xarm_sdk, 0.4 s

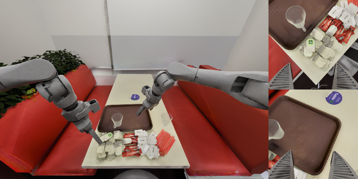R 434 -50 127, 33 20 -92, 52 -85 0, 112. L 234 243 142, 15 -15 -98, -71 -70 0, 119. Base. Camera -115 25 637, 87 0 -50, 0 -100 1
right.set_servo_cartesian([434.1, -49.8, 127.1, -180.0, -22.8, 31.3])
right.set_gripper_position(792)
left.set_servo_cartesian([233.8, 243.4, 142.3, 179.8, -12.1, -45.2])
left.set_gripper_position(845)
base.move(0.0, 0.0, 0.0)

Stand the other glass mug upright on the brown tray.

right.set_servo_cartesian([441.8, -158.3, 121.4, -180.1, -23.3, 24.3])
right.set_gripper_position(798)
left.set_servo_cartesian([233.7, 243.2, 142.2, 179.7, -12.0, -45.2])
base.move(-0.3, 0.1, 0.0)
